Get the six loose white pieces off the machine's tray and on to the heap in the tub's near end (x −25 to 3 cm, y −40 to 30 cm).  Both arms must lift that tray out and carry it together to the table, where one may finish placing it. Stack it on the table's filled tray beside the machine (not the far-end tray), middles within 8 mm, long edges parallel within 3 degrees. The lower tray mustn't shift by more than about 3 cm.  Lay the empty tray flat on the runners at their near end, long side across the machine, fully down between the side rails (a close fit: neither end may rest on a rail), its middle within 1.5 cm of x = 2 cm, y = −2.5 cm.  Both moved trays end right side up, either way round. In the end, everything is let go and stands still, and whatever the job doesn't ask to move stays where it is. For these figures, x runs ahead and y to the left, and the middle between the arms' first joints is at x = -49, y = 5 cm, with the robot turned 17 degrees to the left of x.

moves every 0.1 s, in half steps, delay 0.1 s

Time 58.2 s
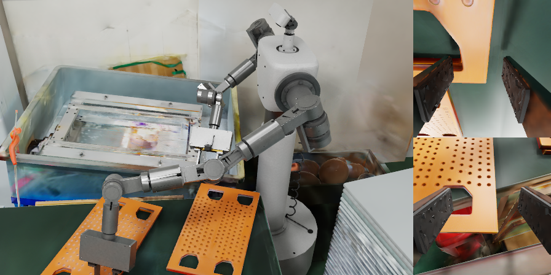C534 R499775592481563425403500525060e513769717 L420786462488591461595500469046e504714518

R503470591 L522460585515460510500
R503476595 L530480601519452508500
R501478597e493520550 L531490614521446510500
R500484580e500518538 L535496616523444510500
R502488564 L535498618523446510500
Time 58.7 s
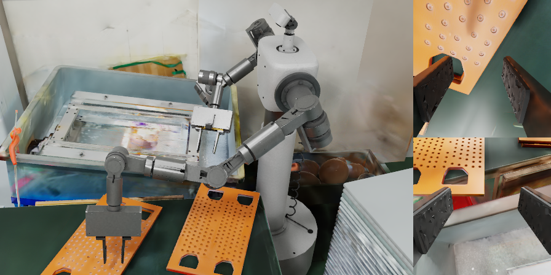C534 R500766616480563425403500525060e508772728 L427777486493596472599511513046e506721517

R501494534 L535500618521446510500
R499498508 L535502618521448508500
R500500500 L535504620521450508500
L537506620519450510500
L535510616517452510500
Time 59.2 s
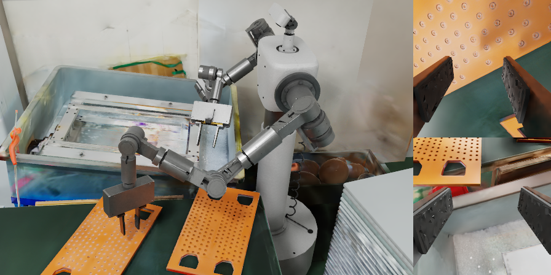C534 R500765622480563425403499525060e507773732 L435776519493599490576512563046e507737526

L535514618519456508500
L533514616519458510500
L535516614517458510500
L531516597514466505500e516554564
L526516583512474505500e515542550
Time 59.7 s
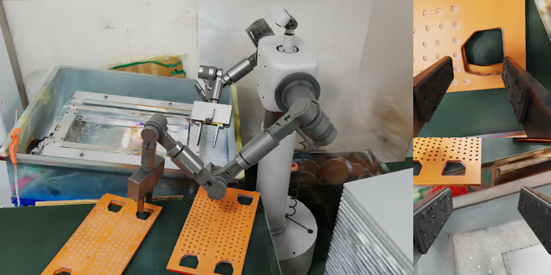C534 R500765622480563425403499525060e508773732 L443779549486599503542503591046e509755545

L514508540506486503500
Re507504495 L505502509
Re507504495 L504500498
L504500498
L502500496
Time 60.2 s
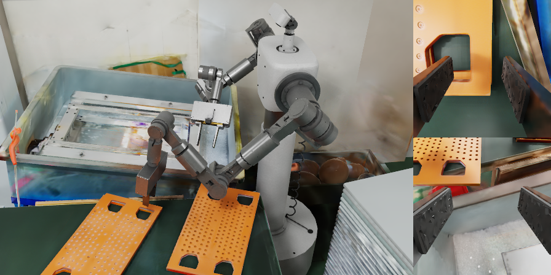C534 R500765622480563425403500525060e508774732 L446781558484599506534500594046e510759551

L502502498
hold
hold
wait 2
L498518504
L495538508
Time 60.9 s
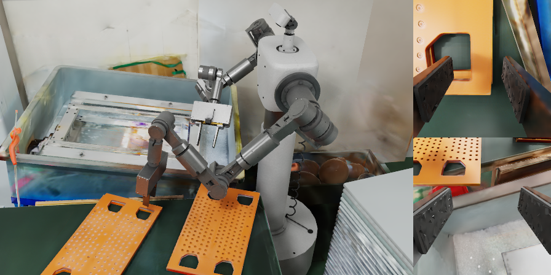C534 R500765622480563425403500525060e508774732 L446782557484599506534500594046e511760551

L495542508498500502500
L495542506
L496534504
L498526502
L500514500500500500460
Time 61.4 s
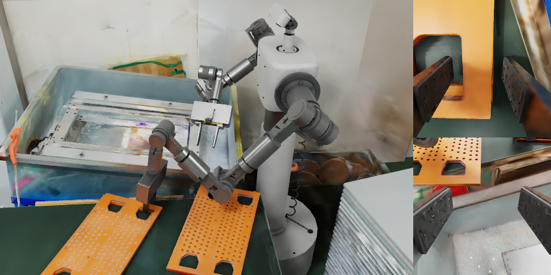C534 R500765622480563425403500525060e508774732 L445791559483598505533501594046e514765551

L500504500500500500460
L500502500500500500473
L498500500500500500474
L498500500500500500474
L500500500500502500474
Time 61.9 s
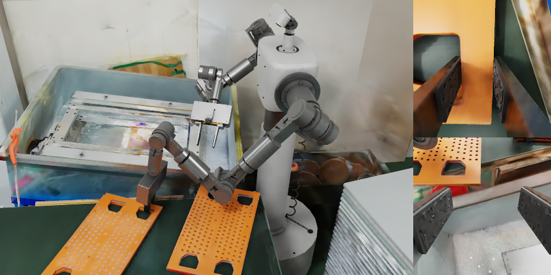C534 R500765622480563425403500525060e508774732 L445793559484599505533501594027e515765551

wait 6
L498490500502500500490
L498480500504500498490
L498478500506502497490
L498476502506500499490
L489492511502498500490
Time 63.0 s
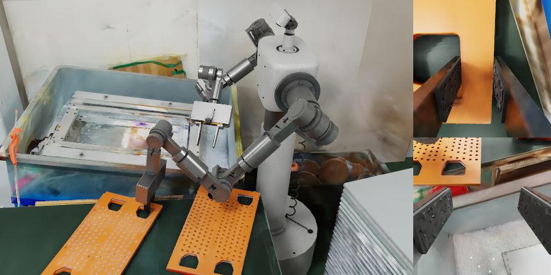C534 R500765622480563425403500525060e508774732 L445790559486599508533497594027e513763551

L482508516498496502490
L487510511496498502490
L496510504496500502490
L500508502496500502490
L500508500496500502490
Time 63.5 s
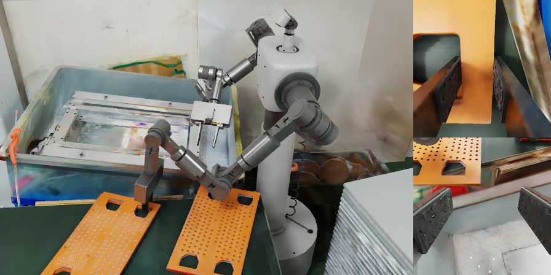C534 R500765622480563425403500525060e508774732 L443792561486599506531499595027e513763553

L498504500
hold
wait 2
L500500500500500502514
L502500500500500502508
L500494500
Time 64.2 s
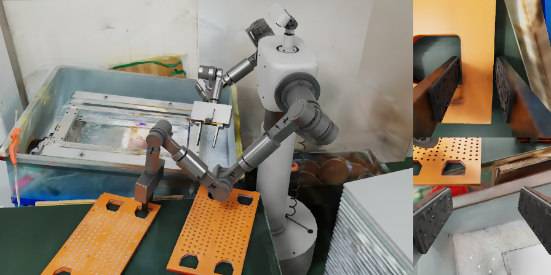C534 R500765622480563425403500525060e508774732 L443792561484599504531501595035e513764553

L502488500
L502492500500500500464
L500498500500500498465
L500500500500500498474
L502500500500500500474
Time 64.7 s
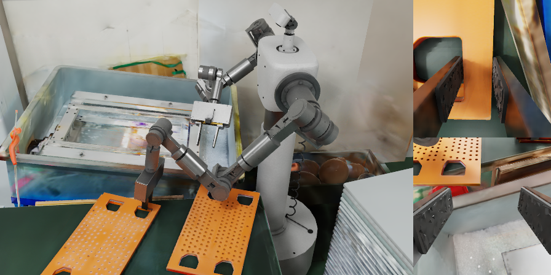C534 R500765622480563425403500525060e508774732 L443791561484599504531501595027e513763553

L502500500500500502474
hold
hold
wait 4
L498490500502500498490
L498480500506500497490
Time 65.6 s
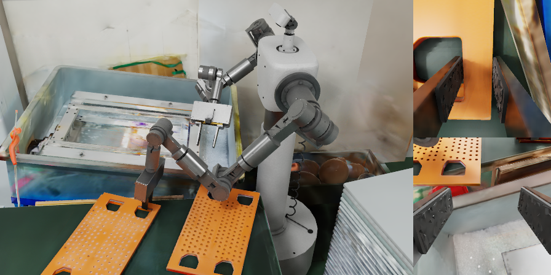C534 R500765622480563425403500525060e508774732 L443790561484599504532501595027e513763553

L496476500506500499490
L494478499504498498490
L485494505502496500490
L479508510498494502490
L487510507496496502490
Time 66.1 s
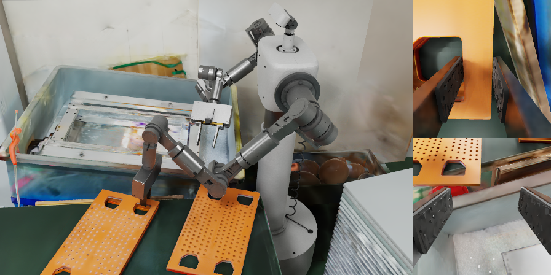C534 R500765622480563425403500525060e508774732 L441787562486599508530497595027e510760553

L496510504496500502490
L498510500
L498510498496500502490
L500506500
hold
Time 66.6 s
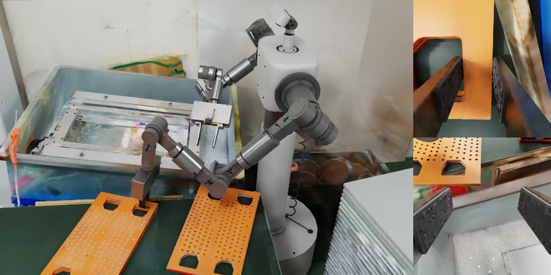C534 R500765622480563425403500525060e508774732 L440790562485599504529500596027e511761554

hold
hold
L498498500500500502521
L498498500500500502521
L500500500500500500513
hold
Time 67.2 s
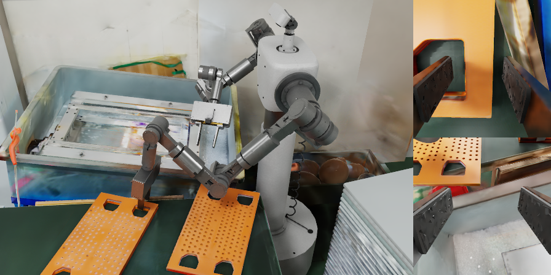C534 R500765622480563425403500525060e508774732 L440789562484599504529501596047e511761554

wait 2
L502470498
L502440498
L533446467500520500500
L566462436500540500500
L584484416498546498500
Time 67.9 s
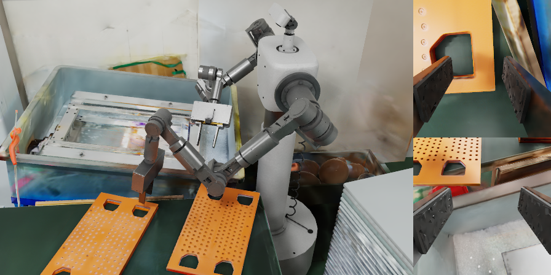C534 R500765622480563425403500525060e508774732 L444779558484599505540501592047e510757549

L591496410498552498500
L593498407498554500500e558512381
L593498407498552500500e566504376
L596502405496552498500
L593504409496550498500
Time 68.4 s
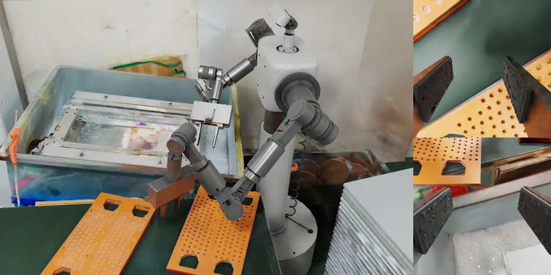C534 R500765622480563425403500525060e508774731 L469778534489599510579502561047e524760522

R499506472 L591504410498548498500
R499512444 L593506409498546498500e604478383
R500516420 L593508411498544498500e614470382
R499518405 L594506403496542498500
R499524403 L593510409498540498500
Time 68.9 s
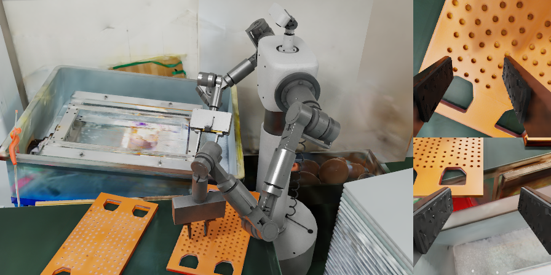C534 R499769609480564425403500526060e511772725 L494779510496599512598501519047e548757496

R497528407 L591512410498538498500
R497542423500502500500 L591514412498536498500e612474446
R498554440 L588516416498536498500e609474454
R496558457 L577514427498530498500
R497556472 L564510440498522500500
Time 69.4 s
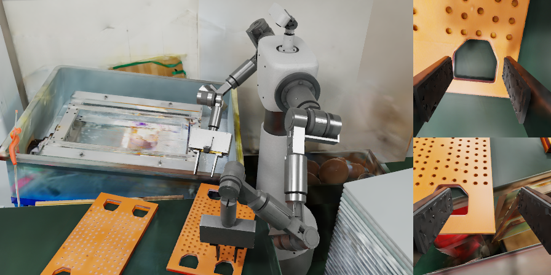C534 R497780589479563426404499526060e516770714 L517782487502599511598500481047e574752482

R499532486 L535508469500512500500
R500508496 L511504493
hold
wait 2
R501514494 L500518502
R501526486 L502538504
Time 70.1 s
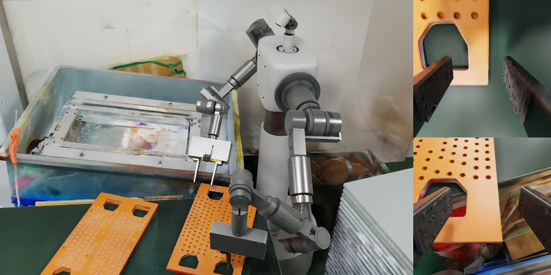C534 R497786586479564426404500526060e519772714 L523784481502599511596501474047e581752481

R500526484 L503542506
R498520484 L501540506
R497516486e492492495 L502532504
R497514486e492490495 L502526504
R497506492500500500460 L500514502500500498460
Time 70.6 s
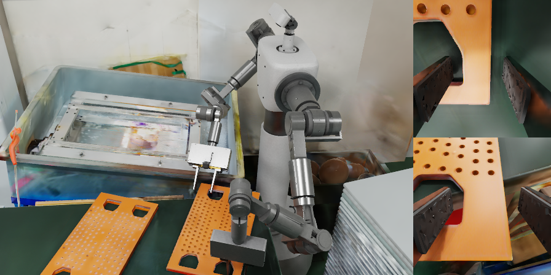C534 R496792582479564426404500527060e520772713 L524794482502599511597501474047e584757484

R500502498500500500460 L500504500500500498460
R500500500500500500460 L502502500500500500472
R500500500500500500461 L502498500500500500475
R500500500500500500461 L500500502500500500475
R500500500500500500461 L500502500500500500475
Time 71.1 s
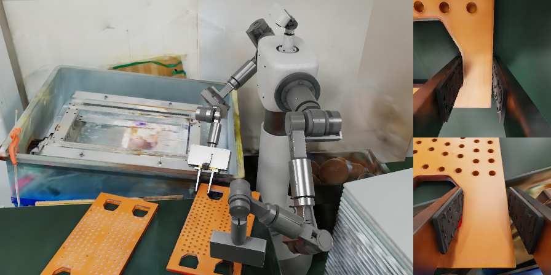C534 R496793581480564426404500526040e519771712 L523794482502599510597500474026e584757484

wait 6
R498484500 L500484502
R498470502 L500470502
R493448505 L493448505
R487430507 L489432509
R459436526 L463438529
R435448544 L439450546
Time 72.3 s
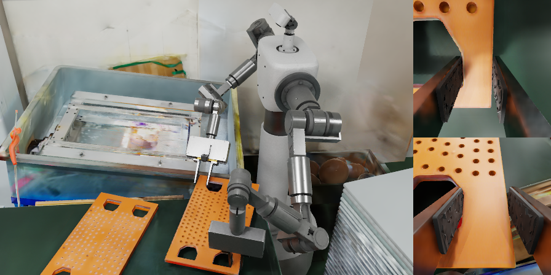C534 R494781583480564426404500526040e515767712 L521783484503599511597499474026e578752482

R414464556500498502490 L422466557
R406478561 L415478564500498502490
R405482565500498502490 L413482568e420478512
R405482569500498502490e471498545 L415484570e416482520
R410486578e477504546 L422488579500498502490
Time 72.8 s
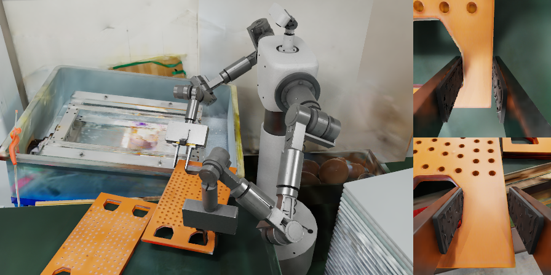C534 R472774599481564426403499525040e503763723 L500776501502599510597500476026e558745483

R417488584500498502490 L427488587
R423490593500496502490 L436492596502498502490
R428492600500496502490 L444494605502496502490
R433494606500496502490e490512559 L449498612502496502490
R437494608500496504490e497514554 L455498614502496504490
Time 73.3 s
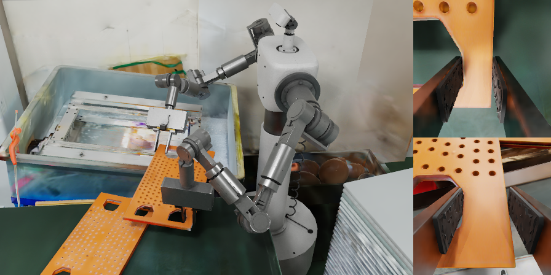C534 R451771623482564425402498521040e496763740 L483774526501599511598501479026e536745495

R441496609500496502490 L459498615
R443496611502496502490 L458500619500498502490
R451496614500496502490 L466500619500496504490
R457498616500496502490e502508560 L476502620e449504571
R469500618500496502490e507512557 L486502623502496502490e455506572
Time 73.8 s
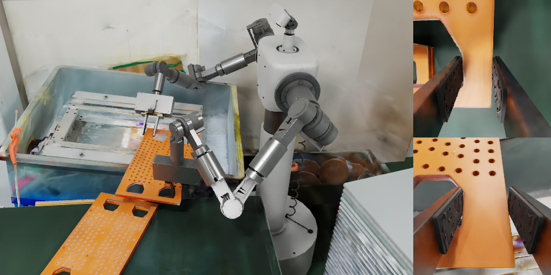C534 R437770653484564425402495517040e494765758 L473775557498599511599504484026e519749515

R479498616500496502490 L494502624502496504490
R489500617500496502490 L506504623500496504490
R499500616500496502490 L514506624
R507502615500496502490 L522506621502498502490
R511502616e524514565 L528506621502496502490
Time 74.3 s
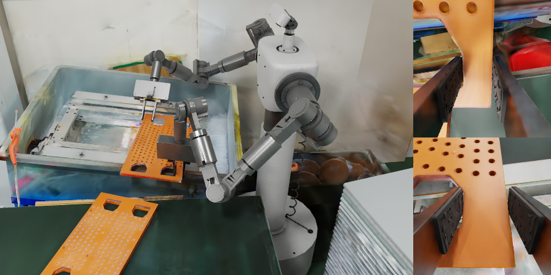C534 R433770684486564424401493512040e496767776 L474776590495599511599507488026e509752537

R515502614500498502490e526512561 L530506621500498502490e480504584
R517502612500496502490 L530506621500498502490e484500587
R515502614500496502490 L531506620502496504490
R515502614500496502490 L531508620502496504490
R517502612500496502490 L531508620
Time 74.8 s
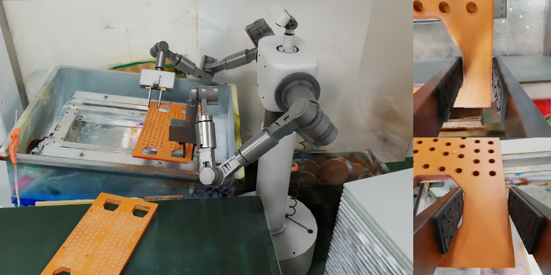C534 R437771714488564424401490508040e503769794 L482778622491599511599509492026e505754562

R517500612500496502490 L532506622500498502490
R515504612 L531510618500496502490
R514508610500496500490 L529512617502496502490
R505532591 L518534600
R499554574500498502490 L506558581500498502490
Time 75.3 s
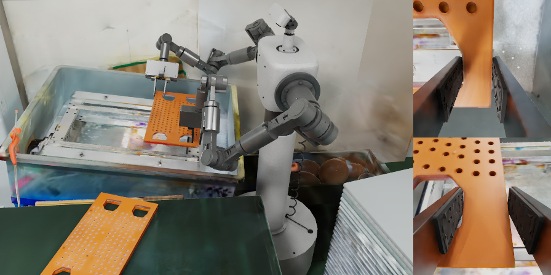C534 R441773744490564423401488503040e511767810 L489782653489599511599511497026e507755586

R491572547 L497574550
R486580525 L488582523
R485574509 L485574511e530546497
R488562503 L487564505e536548501
R494532501 L494536501
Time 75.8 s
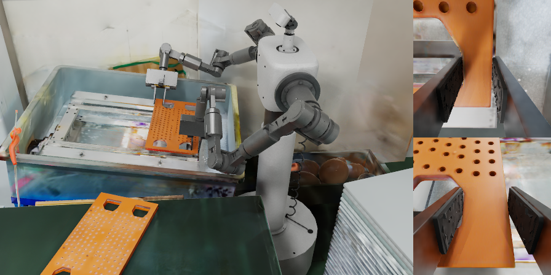C534 R438792753490564423401487502040e517770814 L487801663488599511599512497026e512762590

R498506500 L500508500
hold
hold
R494506501 L494510499
R490516501500502498490 L488518501
R494516499502502498490 L492522501502500500490
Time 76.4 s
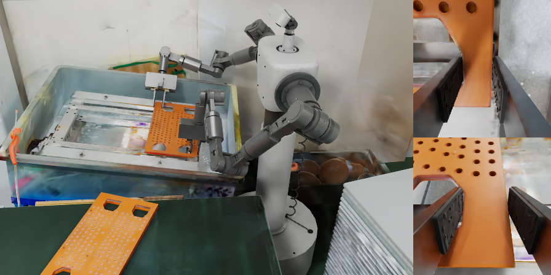C534 R437796754490564424401488502040e518771813 L486805664488599511599512497026e515765591

R498512500 L496522500504500500490e528532503
R498508498502500498490 L498514496e529530509
R499502494 L502506496
R499498492 L501502494
R501500492 L499502492
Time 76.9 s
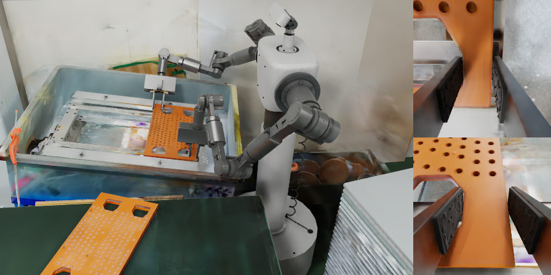C534 R436798753490565425401488502040e517771812 L485809663488599513599512498026e519770591

R498512496 L498504496e513512509
R496520500496502500490 L498506498496502500490e516510518
R498522500494500499490 L500508500
R498522500 L500508502496500500490
R498510500 L500506502
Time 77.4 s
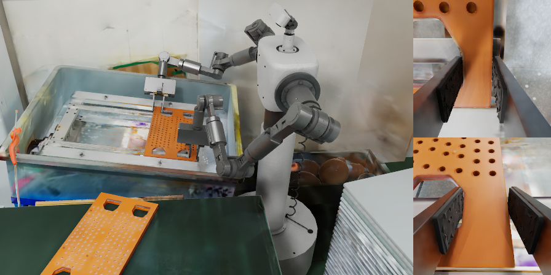C534 R436802752491563423401488502040e518772812 L485810663489599511599512497026e521771592

hold
hold
hold
R500500500498500500519 L500500500500500500519
R500498500498500500519 L500500498500500500519
R500498500500500500513 L500500500500500500511
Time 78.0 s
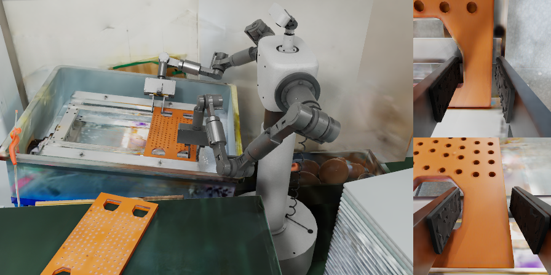C534 R436803752491563423401488503051e518772811 L485811663489599510599512497039e521771593

hold
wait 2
R504478502 L502476498
R506454505 L506452499
R505438507 L508436501
R507430507 L508428501
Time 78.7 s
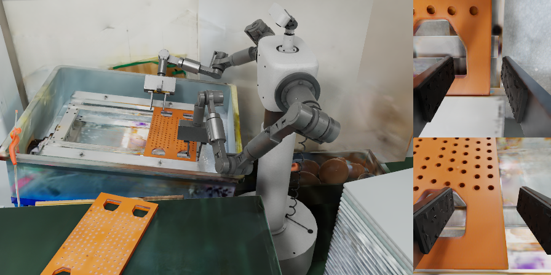C534 R436796752491562422401489503058e517771812 L486804662489599510599512497044e519768595

R508434505 L508432501
R508440505 L508438501
R504468502 L504466500
R500492502 L500492500
hold
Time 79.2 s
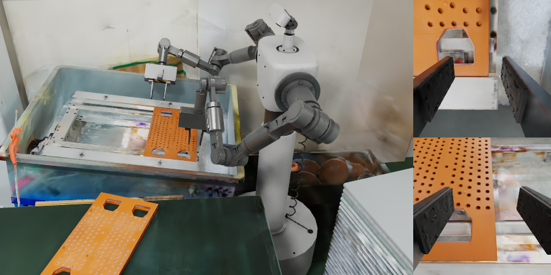C534 R438782753490562422401488503058e514767814 L487790662488599510599512497044e515762599

hold
hold
hold
hold
hold
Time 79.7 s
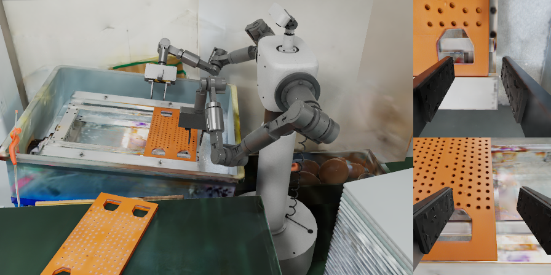C534 R438782753490562422401488503058e514767814 L487790662488599510599512497044e515762599

hold
hold
hold
hold
hold
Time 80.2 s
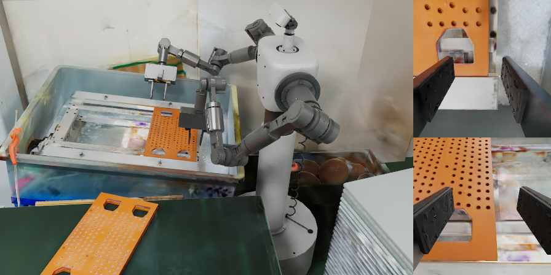C534 R438782753490562422401488503058e514767814 L487790662488599510599512497044e515762599

hold
hold
hold
hold
hold
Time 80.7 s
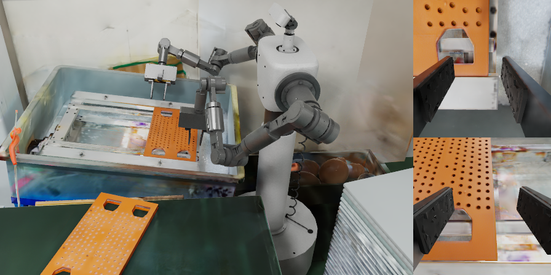C534 R438782753490562422401488503058e514767814 L487790662488599510599512497044e515762599

done
